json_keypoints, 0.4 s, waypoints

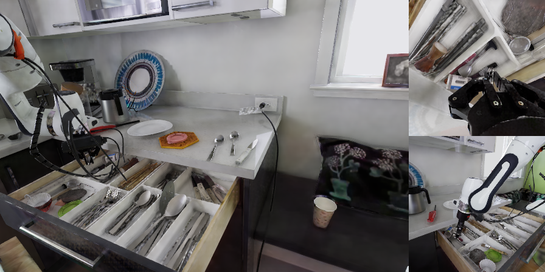R 475 371 -73, 12 23 -97, -87 49 1, 20. Camera 99 -603 399, 72 57 -39, 60 -80 -6
{"arm": {"points": [460.4, 343.7, 43.3, 492.5, 360.7, -72.8, 457.4, 380.7, -72.6]}}

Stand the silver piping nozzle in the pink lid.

{"arm": {"points": [453.4, 331.8, 132.7, 482.0, 340.7, 16.0, 463.7, 348.6, 13.9]}}
